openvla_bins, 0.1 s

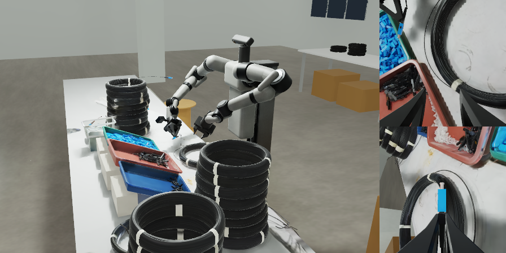R -84 51 2025, 19 69 -70, -60 64 48, 7. L 45 44 1844, -38 60 71, 84 54 -1, 38. Camera 844, 0 -94 -34

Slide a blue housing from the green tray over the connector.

126 132 131 137 124 139 0 129 131 122 124 127 114 129
